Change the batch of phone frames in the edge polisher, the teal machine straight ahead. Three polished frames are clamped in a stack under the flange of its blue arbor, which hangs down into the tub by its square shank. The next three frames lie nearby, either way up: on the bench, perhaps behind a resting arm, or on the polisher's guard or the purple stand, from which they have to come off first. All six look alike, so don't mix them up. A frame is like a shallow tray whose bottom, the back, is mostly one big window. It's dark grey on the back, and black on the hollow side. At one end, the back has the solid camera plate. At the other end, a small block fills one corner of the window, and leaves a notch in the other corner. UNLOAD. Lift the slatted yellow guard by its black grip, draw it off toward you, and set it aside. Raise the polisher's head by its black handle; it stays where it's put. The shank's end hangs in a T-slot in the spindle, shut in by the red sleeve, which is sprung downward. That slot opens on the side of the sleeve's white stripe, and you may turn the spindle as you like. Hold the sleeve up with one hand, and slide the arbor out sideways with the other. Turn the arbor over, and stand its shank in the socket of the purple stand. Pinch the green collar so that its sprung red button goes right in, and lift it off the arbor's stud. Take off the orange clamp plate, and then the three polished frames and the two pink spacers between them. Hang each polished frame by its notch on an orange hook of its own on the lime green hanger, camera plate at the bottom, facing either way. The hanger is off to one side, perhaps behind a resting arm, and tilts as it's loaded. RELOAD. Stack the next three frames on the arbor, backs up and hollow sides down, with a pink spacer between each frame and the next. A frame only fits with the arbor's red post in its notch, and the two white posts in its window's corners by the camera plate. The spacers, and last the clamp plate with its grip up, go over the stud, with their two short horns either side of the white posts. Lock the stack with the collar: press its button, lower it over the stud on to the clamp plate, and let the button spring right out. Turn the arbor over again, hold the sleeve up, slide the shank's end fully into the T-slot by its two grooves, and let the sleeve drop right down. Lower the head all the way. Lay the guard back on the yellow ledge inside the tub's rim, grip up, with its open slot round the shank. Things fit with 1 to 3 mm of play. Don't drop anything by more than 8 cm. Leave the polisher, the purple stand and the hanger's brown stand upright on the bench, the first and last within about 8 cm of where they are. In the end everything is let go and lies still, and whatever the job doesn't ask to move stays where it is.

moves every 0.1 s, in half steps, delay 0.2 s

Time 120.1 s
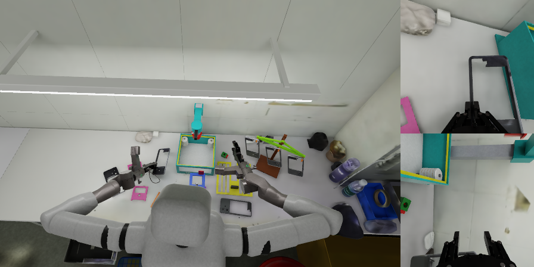C555 R548755408481528594496404527044e619708297 L438799402540563567589456488006e364723302

R456484494489490515500 L498502494497498480495
R441486489481486523500 L508494492497500468495
R431476487481482527500 L508494492496498464495
R439478487479482525500e498506504 L508496492496498464495
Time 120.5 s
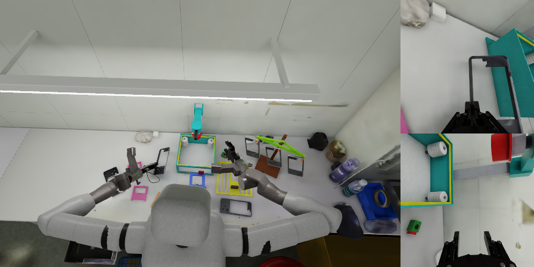C555 R537754406469535588506408539044e618707299 L440797401552554566578439488006e364722300

R445478488479482523500e498508504 L514490489496498464495
R447482486479484525500 L518488489496498464495
R449482484479484525500 L525484487496498464495
R451482482479482525500 L527484485494498462495
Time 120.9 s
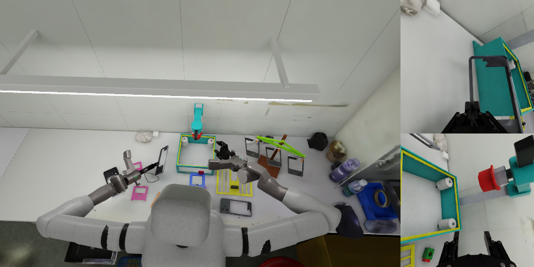C555 R524750403450541576516418555044e618708301 L443794400564540566559420491006e364723299

R455478484479482525500 L531478481494498462495
R455480486479484525500 L535476476496498464495
R457478486479484525500 L541468470496498464495e505522486
R457480484479482523500 L544464466496498462495e505524484
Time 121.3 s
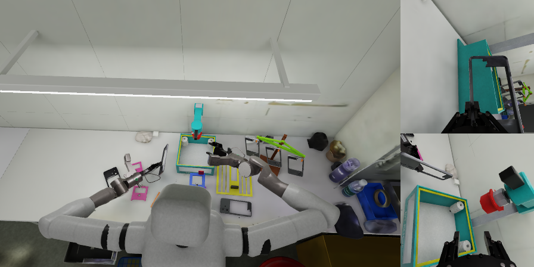C555 R512746398431541560523434572044e617708304 L450788397572520566532405494006e364726298

R459484486479484523500 L546458464496498462495
R459486486479484523500 L546458460494500464495
R475492489487490515500 L531472473497500476495
R478492493489492513500 L529472471497500478495
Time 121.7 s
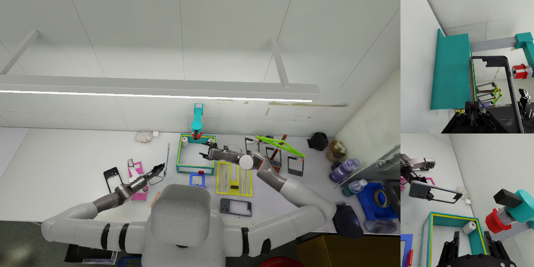C555 R504742395419537546524449583044e615708307 L458780391574504567509400496006e365729296

R469490487483488519500 L534460464497498472495
R473494489487488517500 L534464464497500476495e505520480
R476496491487490515500 L534466462497500478495e505522476
R471492489483488517500 L532458460497500472495
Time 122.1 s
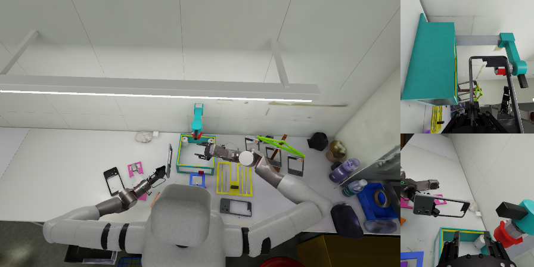C555 R498740392411530534522462590044e613709312 L465772385574491567490401498006e366731294

R472492491485488515500 L532462460497500474495
R472494493487490517500 L530462461497500476495
R470494491485488519500e483526523 L534456454497500472495
R472498491485488515500e483528523 L532460456497500474495e513528471
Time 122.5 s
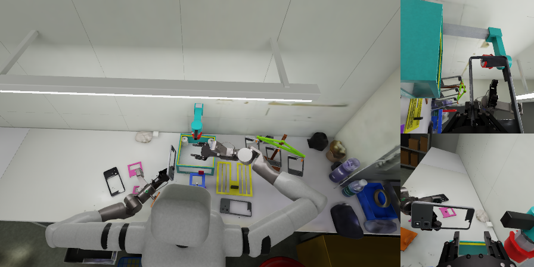C555 R493738390406523525518473595044e611711316 L470765379571481568474403499006e367735291

R472498495485490515500 L528464459497500476495e513530467
R474496495487490515500 L520466465497500478495
R478500497489492513500 L521470469497502482495
R482500497492494510500 L517476475497500486495
